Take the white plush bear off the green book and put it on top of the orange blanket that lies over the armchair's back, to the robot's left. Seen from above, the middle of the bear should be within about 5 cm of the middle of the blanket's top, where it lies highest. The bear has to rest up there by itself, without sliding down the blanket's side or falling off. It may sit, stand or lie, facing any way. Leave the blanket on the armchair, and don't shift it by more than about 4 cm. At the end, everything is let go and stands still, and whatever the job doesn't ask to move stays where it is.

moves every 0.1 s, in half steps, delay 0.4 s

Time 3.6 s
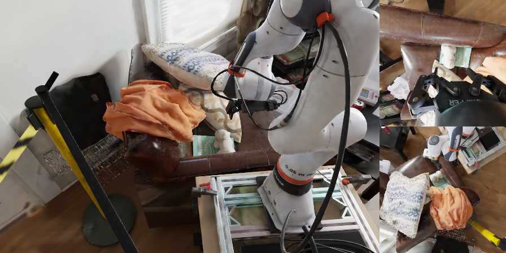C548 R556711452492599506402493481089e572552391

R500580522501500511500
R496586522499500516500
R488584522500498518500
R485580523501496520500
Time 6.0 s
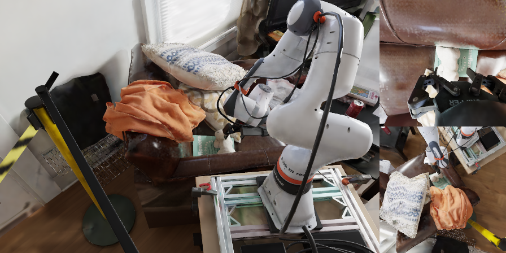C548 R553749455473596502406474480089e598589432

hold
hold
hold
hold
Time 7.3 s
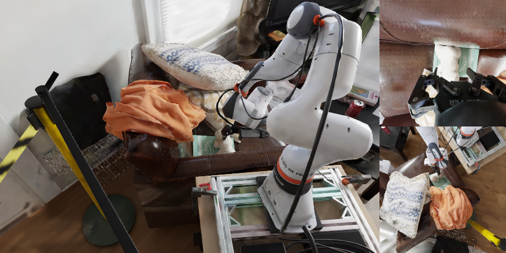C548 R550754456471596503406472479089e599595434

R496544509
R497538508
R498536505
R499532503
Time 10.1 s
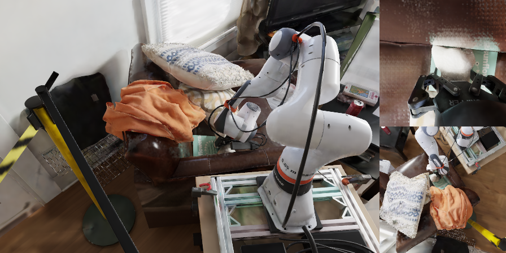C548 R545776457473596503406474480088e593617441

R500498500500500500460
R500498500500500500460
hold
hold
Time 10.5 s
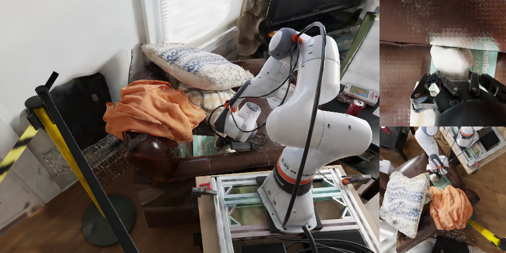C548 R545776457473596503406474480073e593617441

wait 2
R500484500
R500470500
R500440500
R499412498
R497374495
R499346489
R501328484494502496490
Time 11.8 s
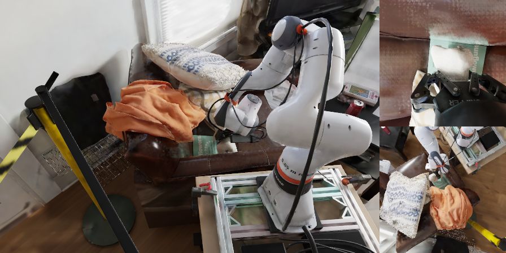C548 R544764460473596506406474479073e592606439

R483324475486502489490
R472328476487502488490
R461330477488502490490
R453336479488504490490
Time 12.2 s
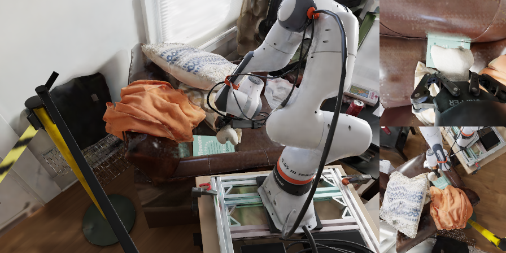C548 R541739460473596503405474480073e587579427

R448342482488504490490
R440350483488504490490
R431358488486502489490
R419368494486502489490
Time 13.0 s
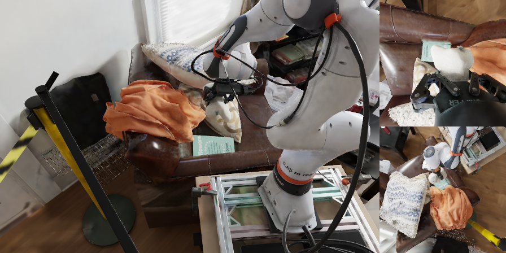C548 R526698458480598494403480484073e571550388

R398434502486500494490
R406448505487500496490
R433470505489500496490
R430478508487500497490
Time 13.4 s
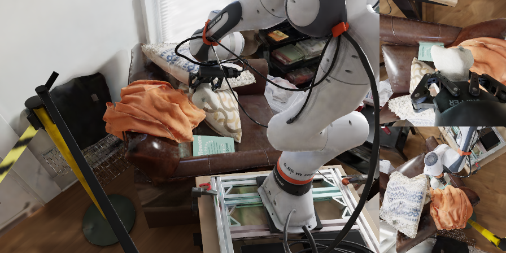C548 R510679459485598490402483486073e569548380

R423480508487500496490
R410476508487500496490
R425480507487498497490
R420484505487498497490
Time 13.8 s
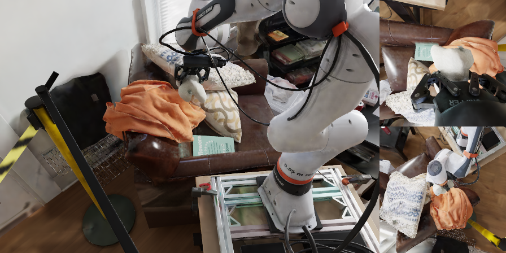C548 R497671459487598488402485487073e567549381

R416486507487498496490
R405486508488500495490
R423490508489500496490
R419496508489500496490
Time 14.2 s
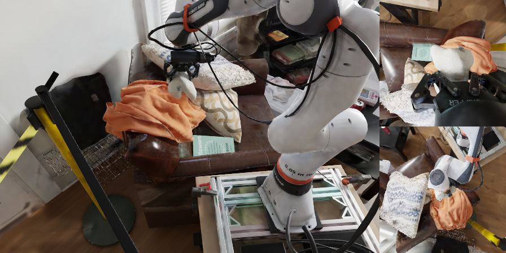C548 R487667460488598486402486488073e565551386

R417502509489498496490
R404504510489498496490
R423504508490498498490
R421514508490500498490
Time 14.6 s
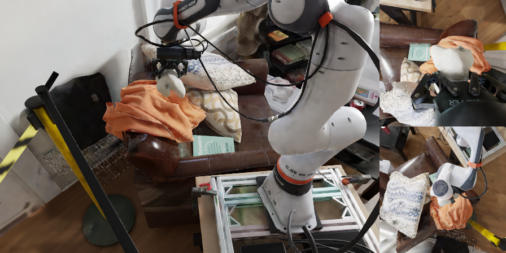C548 R476665460489598484401487489073e562554393

R422524510492500497490
R414532512492500497490
R433526509492498497490
R442536509492498497490
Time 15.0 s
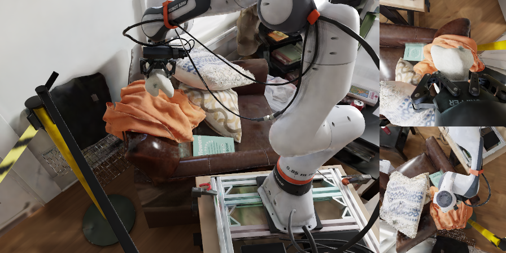C548 R464666460489598483401487489073e557559399

R454542512494500496490
R460542514494500496490
R465536511496500496490
R473534509
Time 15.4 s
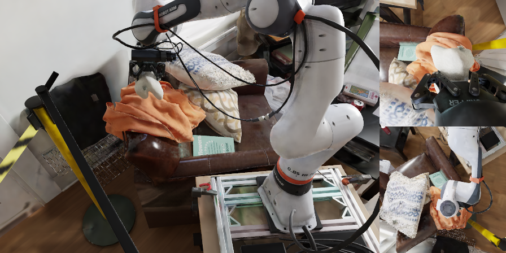C548 R453669461489598482402487489073e552564405

R479530508
R486528507
R488524508
R489522510
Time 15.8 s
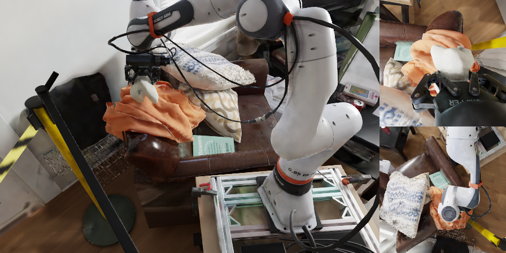C548 R448675461490598481401487489073e548569409

R489522510
R489524510
R488522508
R488516508
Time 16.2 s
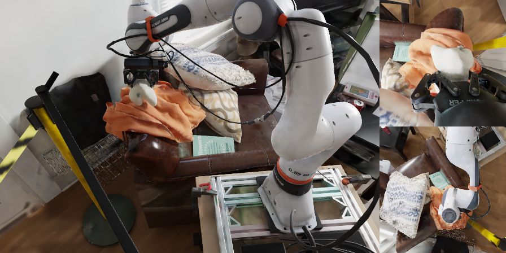C548 R447679461491598480401488489073e546572410

R489510510
R491506509
R491506509
R493506508
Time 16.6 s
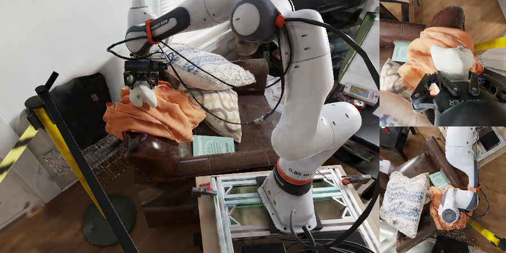C548 R447681461491597480401488489073e546573411

R494506505
R496506504
R498504501
hold
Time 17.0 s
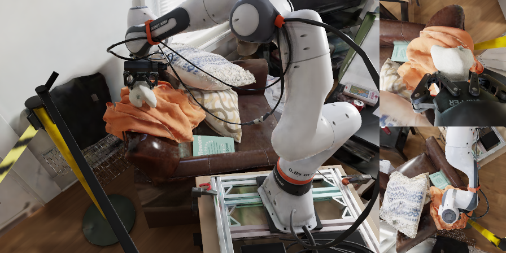C548 R446682462491597480401488489073e545574412

hold
R504496498
R505496497
R505496497
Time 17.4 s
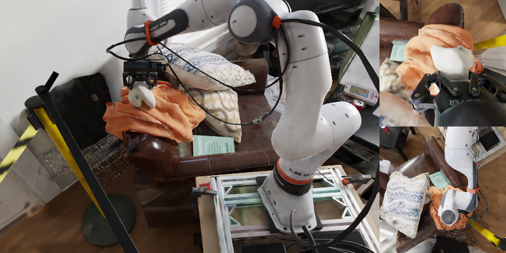C548 R445683463490597480401488489073e545575412

R505498497
R504498498
R504498498
R504498498
hold
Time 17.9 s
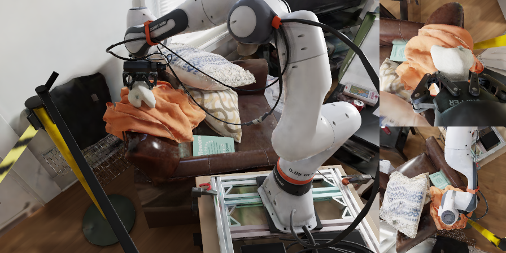C548 R445683463490597479401488489073e544575412

hold
R502498499500500500516
R502498499500500500516
R502498499500500500516
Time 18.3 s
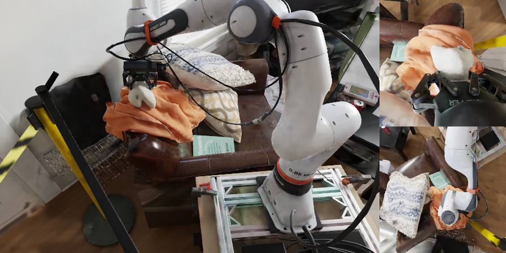C548 R445683462491597479401488489073e544575412

R502498499500500500511
hold
hold
hold
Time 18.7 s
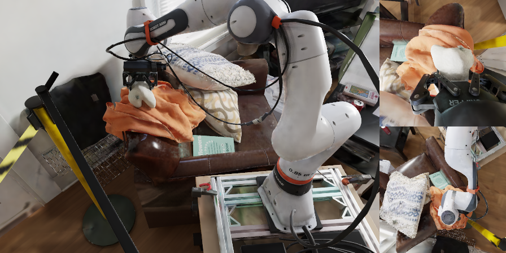C548 R445683462491597479401488489082e544575412

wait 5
R504480503
R505458506
R509414513
R513376521
R518350518
R520340512
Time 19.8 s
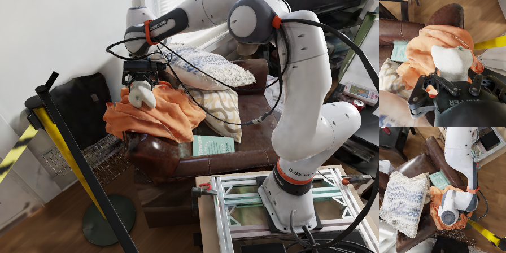C548 R445682462491597479401489489089e545575412

R513386503494498505500
R503438496495498507500
R495484494493496508500
R489508492492496506500
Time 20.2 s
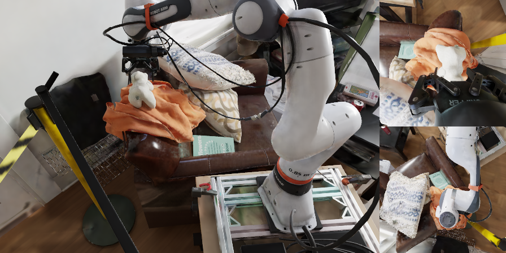C548 R448668466493598481401491489089e547571409

R489514492492496506500
R490512494492496506500
R491510496494496505500
R493506499496498504500
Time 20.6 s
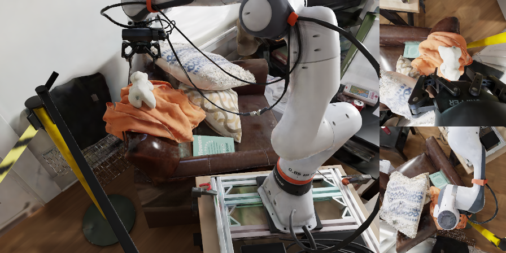C548 R451652467493598483401491490089e549566405

R492502502
R492498502
R493496504
R493496504
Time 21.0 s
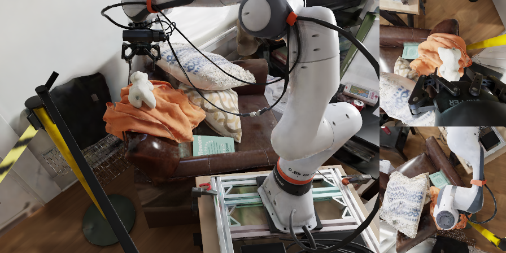C548 R450654466492598479401490489089e549567406

R496496504
R496498504
R497500504
hold
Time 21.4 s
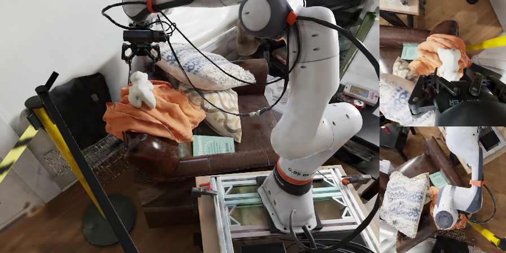C548 R450654465491597478401489489089e550567407

hold
hold
hold
hold
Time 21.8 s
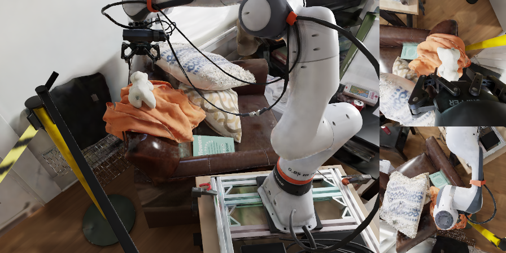C548 R450654466491597479401488489089e550567407

hold
hold
hold
hold
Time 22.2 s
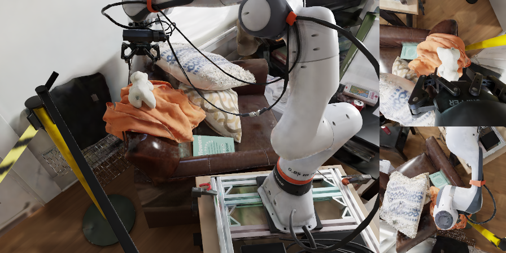C548 R449654466491597479401488489089e549567407

hold
hold
hold
hold
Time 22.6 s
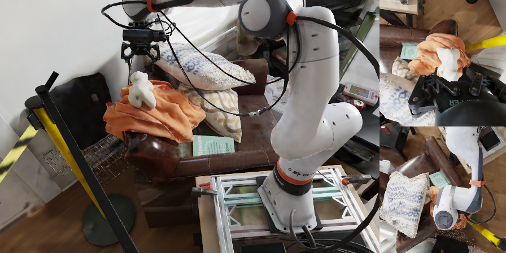C548 R449654466491597479401488489089e549567407

hold
hold
hold
hold
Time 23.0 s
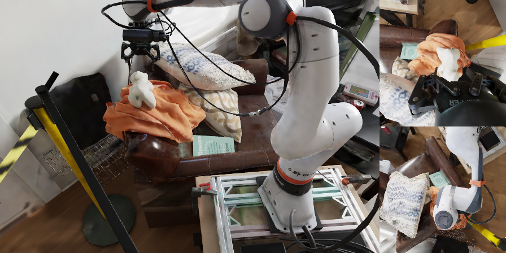C548 R449654466491597479401488489089e549567407

done
